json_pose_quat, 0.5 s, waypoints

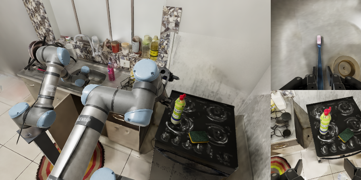R 369 -416 1098, 49 1 -87, 1 -100 -1, 87. L 632 591 533, 5 42 -91, 99 -13 0, 27. Camera -116 -616 1628, 62 43 -66, 57 -82 0
{"right": {"position": [0.369, -0.416, 1.098], "rotation": [0.007, -0.968, -0.002, -0.252], "gripper": 0.087}, "left": {"position": [0.632, 0.591, 0.533], "rotation": [0.142, -0.733, -0.646, -0.161], "gripper": 0.027}}

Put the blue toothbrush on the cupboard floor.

{"left": {"position": [0.630, 0.595, 0.525], "rotation": [0.142, -0.732, -0.646, -0.163], "gripper": 0.026}}
